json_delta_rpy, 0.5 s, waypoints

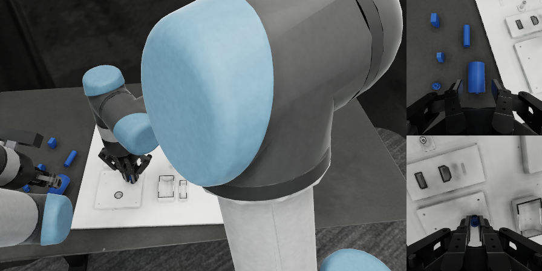R 384 109 44, -5 -3 -100, -36 -93 4, 11. L 371 301 75, 40 -15 -91, -36 -93 0, 44. Camera -130 2 726, 67 -10 -74, -15 -99 0

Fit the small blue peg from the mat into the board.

{"right": {"position": {"x": -1.4, "y": -1.6, "z": -2.5}, "rotation": {"roll": 1.8, "pitch": -3.2, "yaw": 0.0}, "grip": 0.00}}
